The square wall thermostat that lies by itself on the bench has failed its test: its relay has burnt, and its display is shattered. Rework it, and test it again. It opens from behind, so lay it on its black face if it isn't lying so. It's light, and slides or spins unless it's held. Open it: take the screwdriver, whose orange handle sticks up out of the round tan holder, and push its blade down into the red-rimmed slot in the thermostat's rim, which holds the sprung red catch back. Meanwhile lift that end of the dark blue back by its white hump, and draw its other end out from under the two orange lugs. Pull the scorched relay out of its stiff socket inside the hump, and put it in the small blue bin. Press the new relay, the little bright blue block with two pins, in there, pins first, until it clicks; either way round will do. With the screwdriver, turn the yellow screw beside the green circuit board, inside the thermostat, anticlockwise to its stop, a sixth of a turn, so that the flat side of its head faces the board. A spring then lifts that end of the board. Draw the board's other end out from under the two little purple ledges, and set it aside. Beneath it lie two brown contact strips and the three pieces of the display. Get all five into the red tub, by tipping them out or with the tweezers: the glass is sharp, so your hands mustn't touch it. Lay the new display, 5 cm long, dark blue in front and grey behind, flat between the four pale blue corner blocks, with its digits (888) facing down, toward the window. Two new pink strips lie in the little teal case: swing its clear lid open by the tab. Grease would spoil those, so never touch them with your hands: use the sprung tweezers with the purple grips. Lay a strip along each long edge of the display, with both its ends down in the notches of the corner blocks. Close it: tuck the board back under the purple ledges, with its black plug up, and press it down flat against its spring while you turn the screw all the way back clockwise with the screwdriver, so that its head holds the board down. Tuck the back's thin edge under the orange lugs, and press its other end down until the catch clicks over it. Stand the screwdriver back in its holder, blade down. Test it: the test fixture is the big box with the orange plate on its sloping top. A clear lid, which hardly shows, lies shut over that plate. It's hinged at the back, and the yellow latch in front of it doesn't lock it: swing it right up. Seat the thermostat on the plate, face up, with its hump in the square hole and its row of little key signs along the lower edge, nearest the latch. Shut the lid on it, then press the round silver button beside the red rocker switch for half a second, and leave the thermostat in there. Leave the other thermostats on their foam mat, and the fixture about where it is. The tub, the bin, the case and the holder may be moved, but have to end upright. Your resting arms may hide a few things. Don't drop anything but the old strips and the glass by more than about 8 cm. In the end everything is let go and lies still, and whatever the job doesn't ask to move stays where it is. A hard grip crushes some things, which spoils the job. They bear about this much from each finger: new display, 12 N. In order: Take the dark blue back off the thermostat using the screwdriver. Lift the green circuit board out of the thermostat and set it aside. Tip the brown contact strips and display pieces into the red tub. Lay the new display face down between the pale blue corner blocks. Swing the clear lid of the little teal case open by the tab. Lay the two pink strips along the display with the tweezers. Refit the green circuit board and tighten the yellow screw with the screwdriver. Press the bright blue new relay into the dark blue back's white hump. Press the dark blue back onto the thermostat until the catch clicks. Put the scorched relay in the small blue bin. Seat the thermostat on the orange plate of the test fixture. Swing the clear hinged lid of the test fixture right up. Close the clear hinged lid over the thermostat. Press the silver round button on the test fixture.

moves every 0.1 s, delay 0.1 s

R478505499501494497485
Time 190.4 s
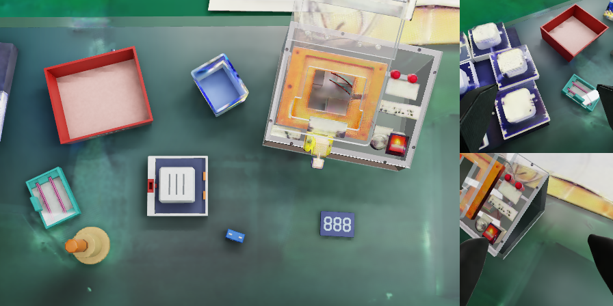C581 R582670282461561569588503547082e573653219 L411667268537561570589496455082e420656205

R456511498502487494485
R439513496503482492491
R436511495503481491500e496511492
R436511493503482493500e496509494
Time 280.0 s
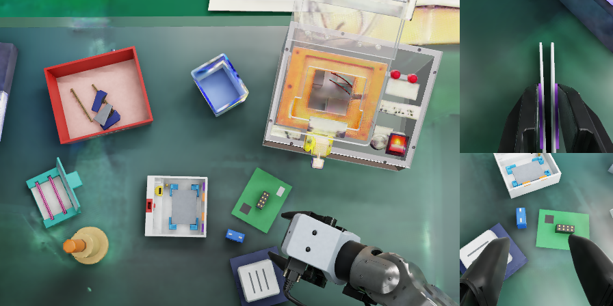C581 R519695252431566528539501592049e576649208 L400713244448572546567500575015e421649190

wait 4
L500485501
L499471501
L501460513506510500500
L503459526512520499500
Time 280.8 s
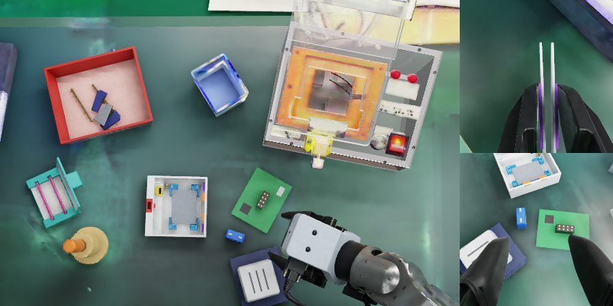C581 R519695252431566528539501592049e576649208 L400707243448572546568502573015e419645190

L506462537516529500500
L507465541517533501500
L508469540517535503500e499496501
L509471536516536506500e499502502
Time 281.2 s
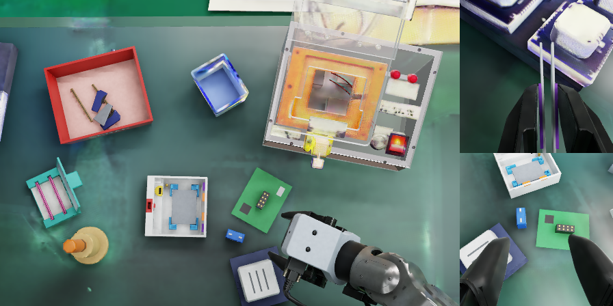C581 R519695252431566528539501592049e576649208 L403695254470563571588490546015e417636191

L511476531513536509500
L512479528510537513500
L512481525508536515500
L513485520506536516500
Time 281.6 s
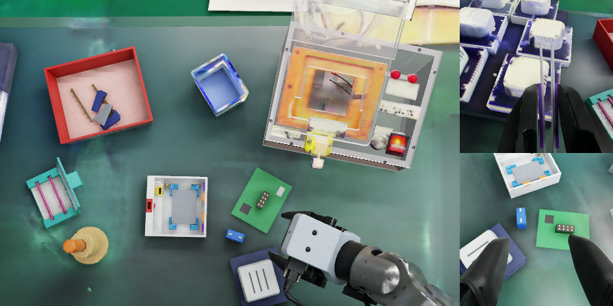C581 R519695252431566528539501592049e576649208 L409687266501549587600495502015e417636194

L513488518506535517500
L514490517506535518500
L514493514506534519500
L515496512505533519500
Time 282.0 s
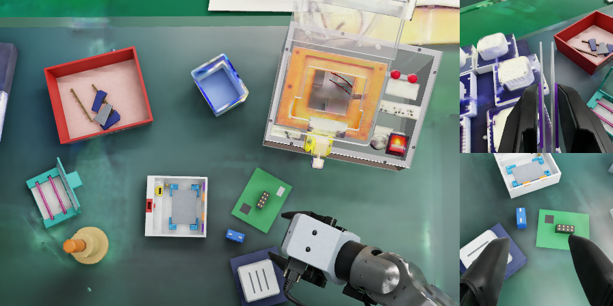C581 R519695252431566528539501592049e576649208 L416681274531543585590515460015e415639201

L514499510504532521500
L514501508502532523500
L513504506501531525500
L513505506501530526500
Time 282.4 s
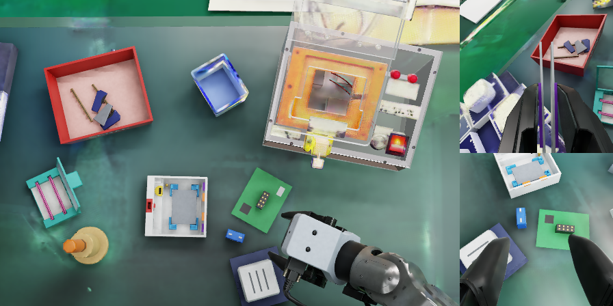C581 R519695252431566528539501592049e576649208 L423678279552546572561538431015e416643209

L513507504501530525500
L512507503501531525500
L511509501501532524500
L510510500501532524500
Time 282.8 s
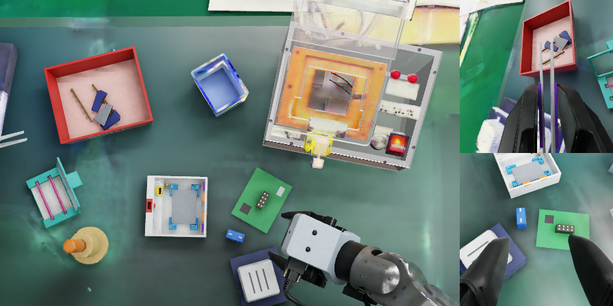C581 R519695252431566528539501592049e576649208 L430679282561559553518554418015e418646219

L510513498500531525500
L508515496498530526500
L506517494495528528500
L506518493494526530500
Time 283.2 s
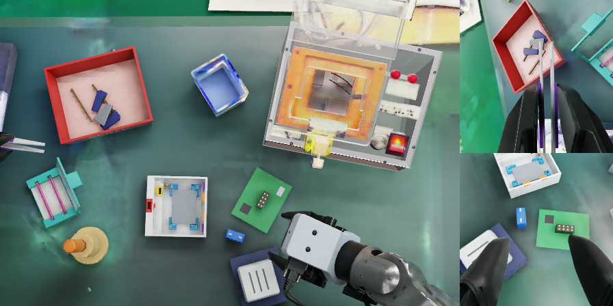C581 R519695252431566528539501592049e576649208 L434682282558576531471554421015e422647230

L503520490492526530500
L503520491491527529500
L499522489489527528500
L495526484488527528500e508496514
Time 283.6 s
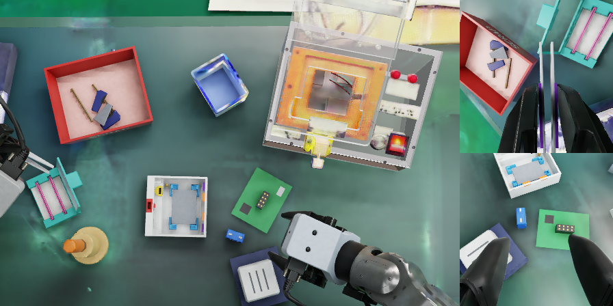C581 R519695252431566528539501592049e576649208 L436690278534593509432531433015e425646236

L492534483487524525500e510501513
L491542482487520522500
L493531488491512514500
L493512496497505508500
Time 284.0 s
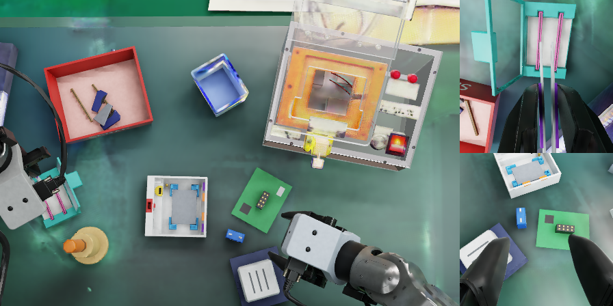C581 R519695252431566528539501592049e576649208 L434702272508599489412502453015e429647240

L496500501
L500498503
L500498503
L500498502
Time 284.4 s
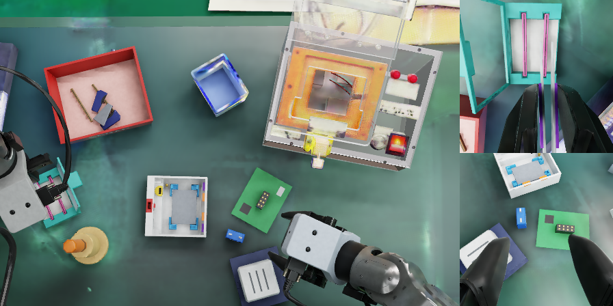C581 R519695252431566528539501592049e576649208 L433704271503599487411497455015e429648241

L500498502
L500498503
L500499502
hold
hold
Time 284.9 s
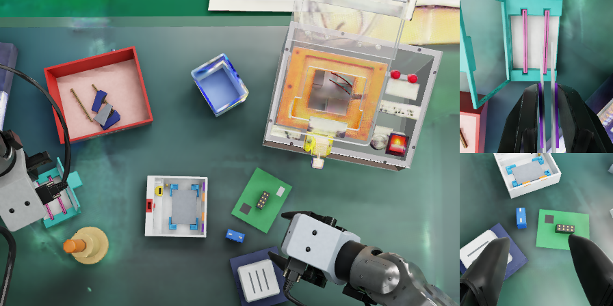C581 R519695252431566528539501592049e576649208 L433704272503599488411497455015e430648241

hold
L500502501
L500504502501501500500
L499506501
L498506500
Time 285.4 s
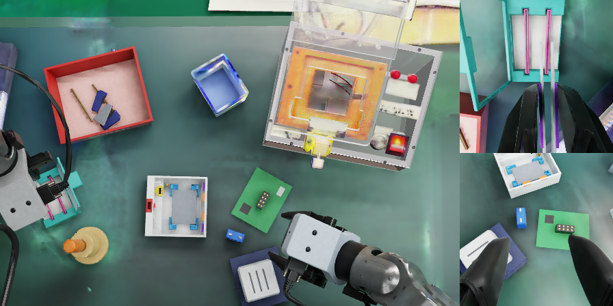C581 R519695252431566528539501592049e576649208 L433705272503599489410498456015e430648241

L499506500
L499506500
L500504500
hold
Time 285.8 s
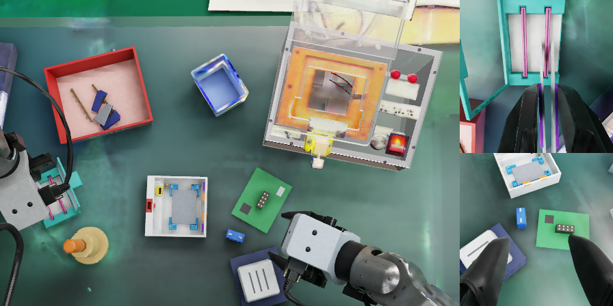C581 R519695252431566528539501592049e576649208 L433707272503599489410498456015e431649242

hold
hold
L500500500500500500494
L500500500500500500494
hold
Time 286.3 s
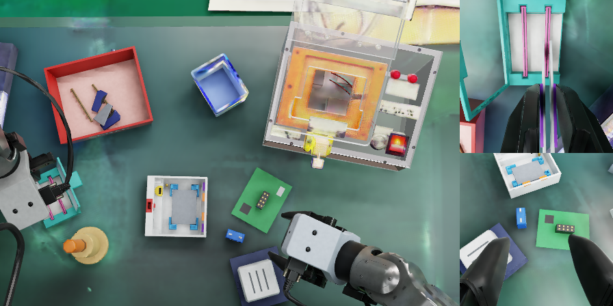C581 R519695252431566528539501592049e576649208 L433707272503599489410498456012e431649242

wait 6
L500497500
L500494500
L500492500
L501490501
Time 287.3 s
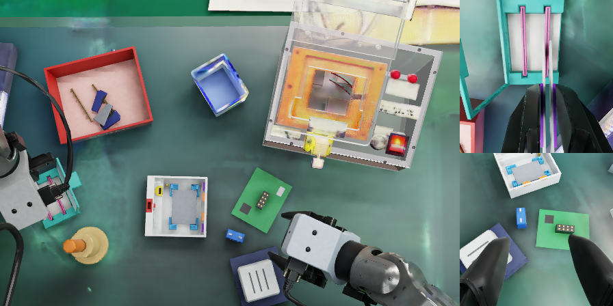C581 R519695252431566528539501592049e576649208 L432706272502599489410496456012e430648242

L502478500501500498500
L504466500502501497500
L524461497503510489500
L544464495504520482500
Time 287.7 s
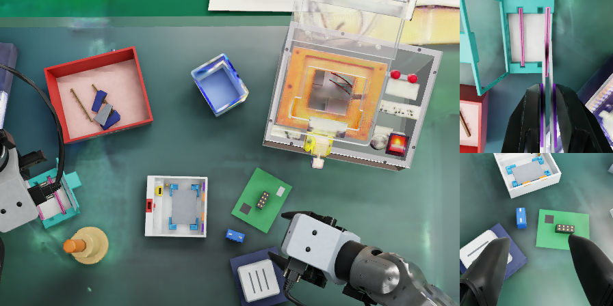C581 R519695252431566528539501592049e576649208 L432698272502599490409497458012e428646240

L560472497503523482500e497484501
L564477501502521487500e504486511
L566487504500516494500
L566496503498513498500
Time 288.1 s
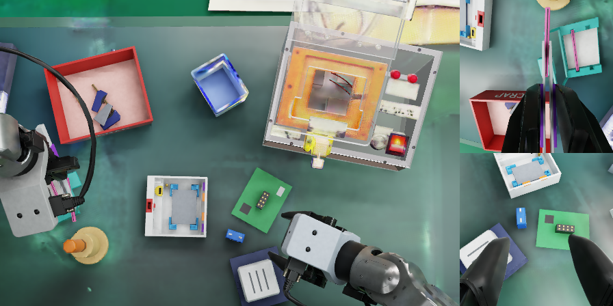C581 R519695252431566528539501592049e576649208 L451688271516598491403514482012e427642241

L564503504498510503500
L562507505499508506500
L558516503500506509500e540504527
L554521502502505512500e545502524
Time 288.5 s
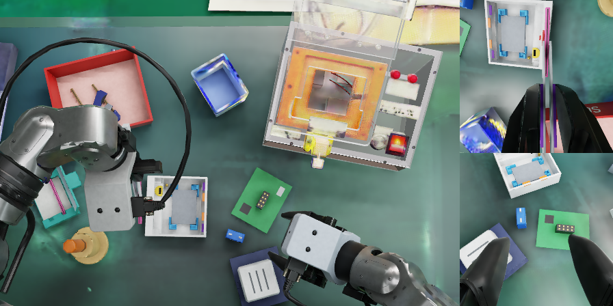C581 R519695252431566528539501592049e576649208 L474690271512598486401512496012e438645249

L541534500502503512500
L531545499502501511500
L514531502502499507500
L503514503502499504500
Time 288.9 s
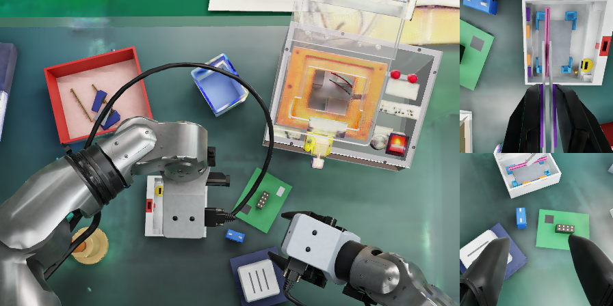C581 R519695252431566528539501592049e576649208 L490701269500599488400500502011e452648254

L497502504
hold
hold
hold
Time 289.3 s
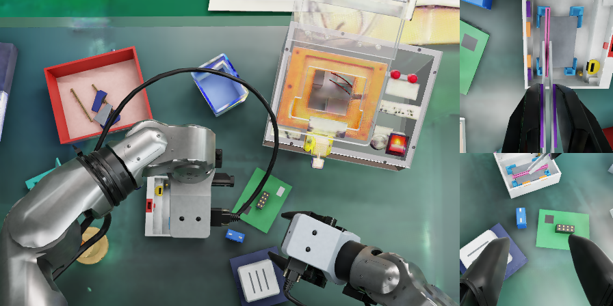C581 R519695252431566528539501592049e576649208 L490704270497599489400498501011e455649254

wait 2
L502502501
L502505501500501499500
L501504500
L500502500
